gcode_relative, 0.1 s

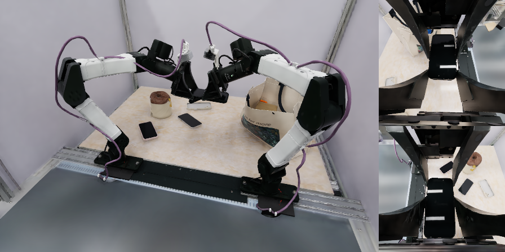R 182 -26 296, 2 89 -45, 100 -2 -1, 75. L 183 23 292, 0 -95 -32, -100 0 0, 72. Camera -570 -147 668, 79 20 -57, 24 -97 0

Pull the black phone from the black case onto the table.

T1 G91 G1 X-0.1 Y0.1 Z0.3 A0.0 B0.0 C0.0 S60.2
T2 G91 G1 X-1.0 Y0.0 Z4.8 A1.8 B2.7 C0.2 S57.6
